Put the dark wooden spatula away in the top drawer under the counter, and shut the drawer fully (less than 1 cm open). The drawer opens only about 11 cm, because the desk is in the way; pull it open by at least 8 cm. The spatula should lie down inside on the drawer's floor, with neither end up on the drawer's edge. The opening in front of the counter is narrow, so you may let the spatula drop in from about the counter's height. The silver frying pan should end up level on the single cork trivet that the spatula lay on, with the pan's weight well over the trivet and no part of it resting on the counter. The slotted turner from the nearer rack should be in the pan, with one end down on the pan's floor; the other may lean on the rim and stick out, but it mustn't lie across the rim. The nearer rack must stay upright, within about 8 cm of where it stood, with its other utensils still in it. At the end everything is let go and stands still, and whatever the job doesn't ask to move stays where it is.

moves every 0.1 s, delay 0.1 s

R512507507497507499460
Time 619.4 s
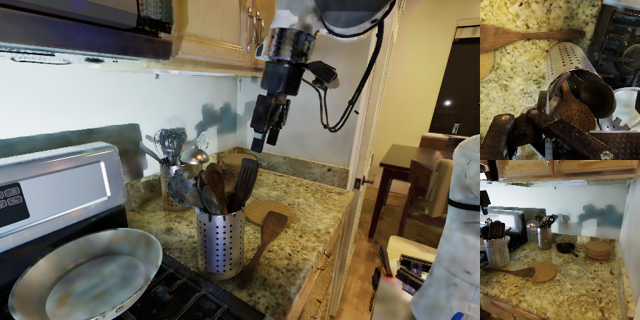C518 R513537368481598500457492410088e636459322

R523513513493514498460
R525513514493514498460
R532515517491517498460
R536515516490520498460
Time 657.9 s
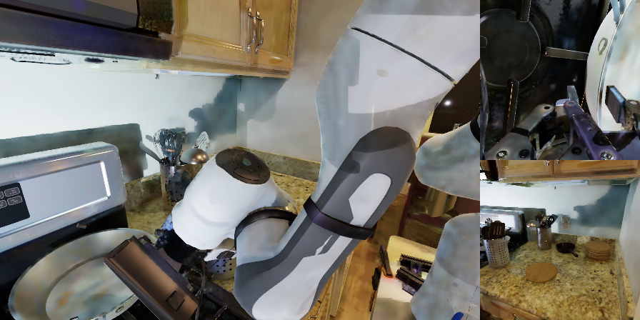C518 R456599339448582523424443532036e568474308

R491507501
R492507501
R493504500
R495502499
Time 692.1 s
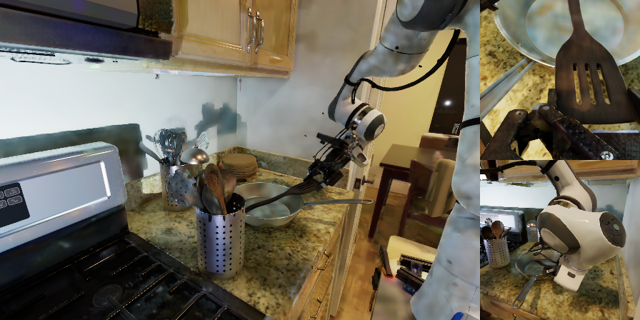C518 R567593447432571483475500597073e601462373

R504507501
R503505501
R502503501
R502501501
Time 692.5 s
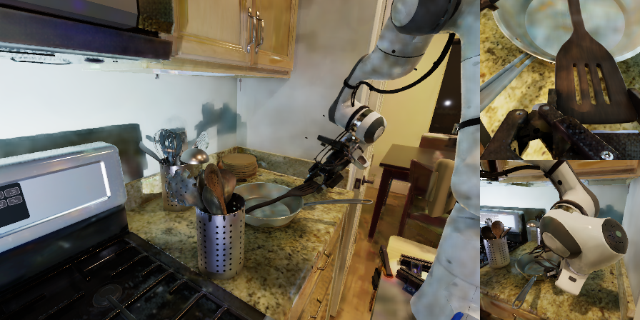C518 R567594447432571482475500597073e600463375

R502501500
R502501500
hold
hold
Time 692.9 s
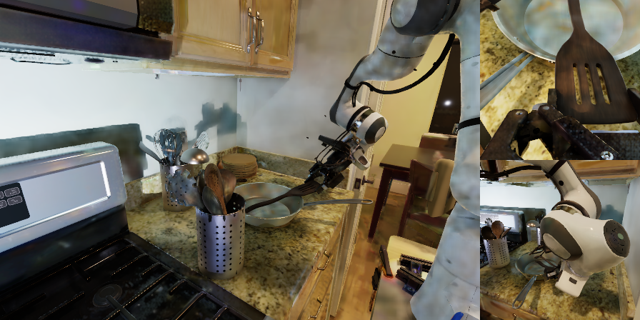C518 R568594448431570483476500597073e600463375

R498501499
hold
hold
hold
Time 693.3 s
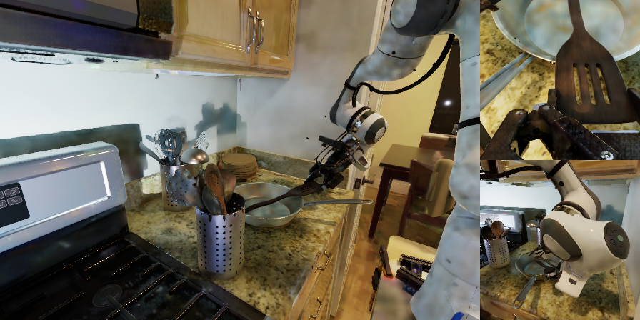C518 R567595447430570483476500597073e601463376

hold
hold
R501500501500500499516
R501500500500500499516
R501500500500500499516
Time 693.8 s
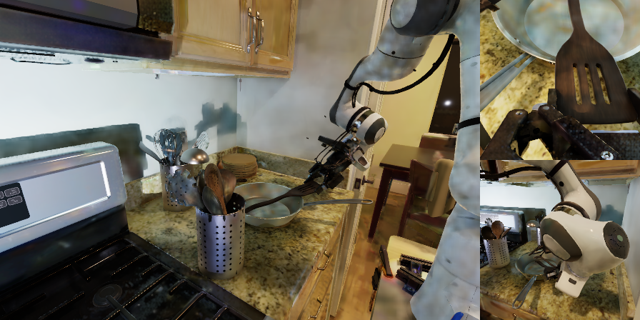C518 R567595447430570483476500597075e601463376

R501500500500500499511
hold
hold
hold
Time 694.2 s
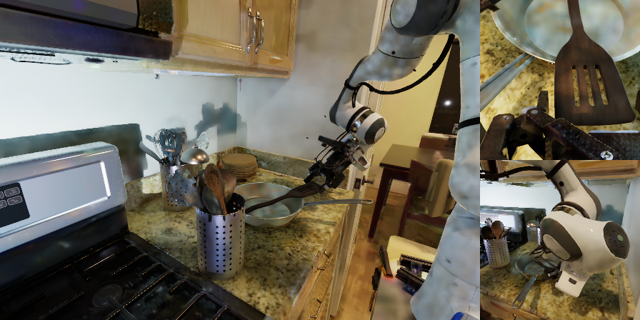C518 R567595447430570483476500597088e601463375

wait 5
R507478501
R513456501
R509434497
R500419490
R494434486499501503500
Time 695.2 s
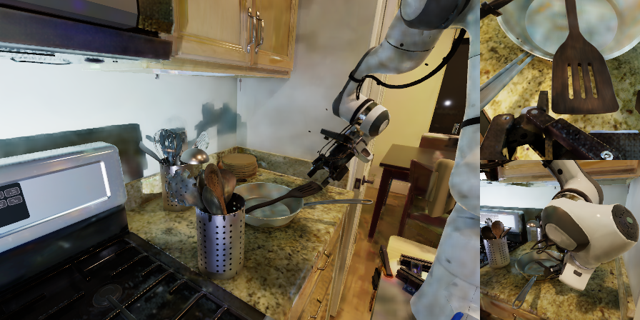C518 R571586450433572483475500597088e604460371

R493457484499500504500
R495481483498500503500
R497496485497500502500
R498501487496499501500
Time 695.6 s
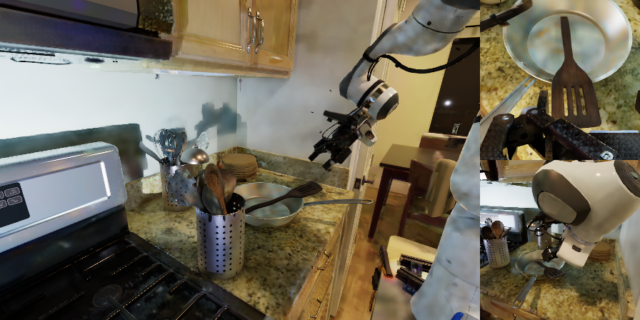C518 R570572449431571485477498597088e610456360

R498500490497499501500
R498499493
R499498496
R500498498
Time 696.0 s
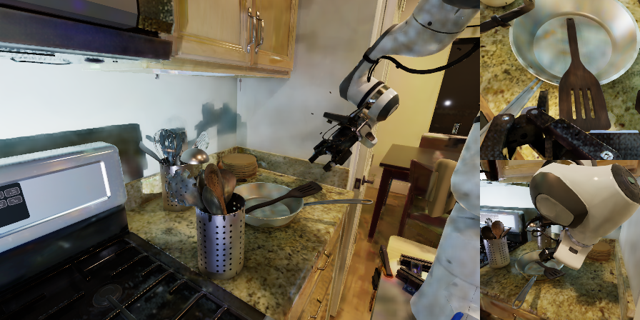C518 R569573446431570483476500597088e611456360

R500498499
R500498500
hold
hold
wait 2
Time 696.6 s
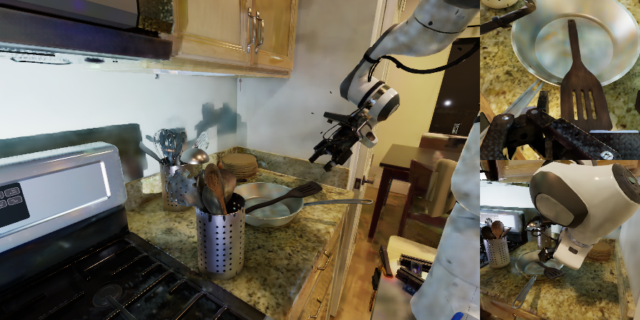C518 R569573446431570482476500597088e611456360

hold
hold
hold
hold
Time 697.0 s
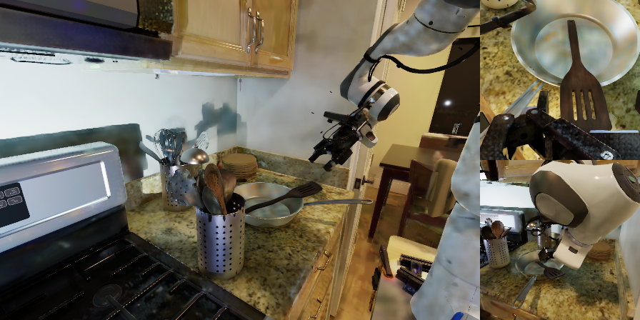C518 R569572446431570483476500597088e611456360

hold
hold
hold
hold
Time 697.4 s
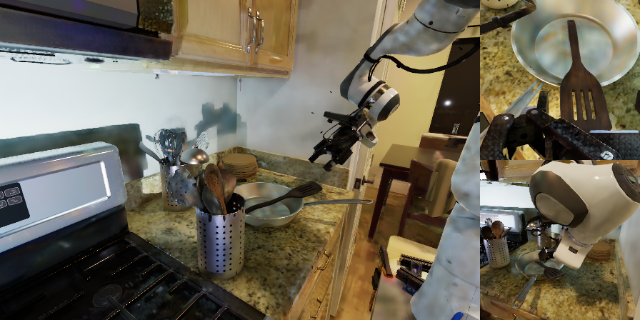C518 R569572446431570483476500597088e611456360

hold
hold
hold
hold
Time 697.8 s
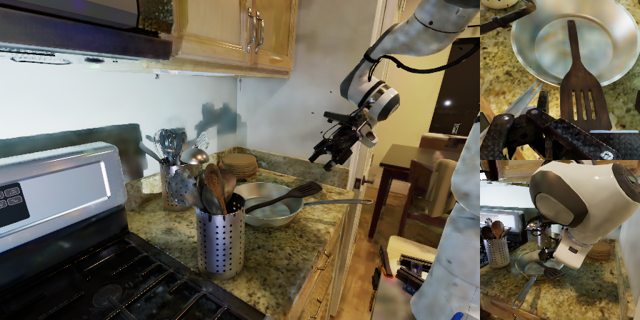C518 R569572446431570483476500597088e611456360

done
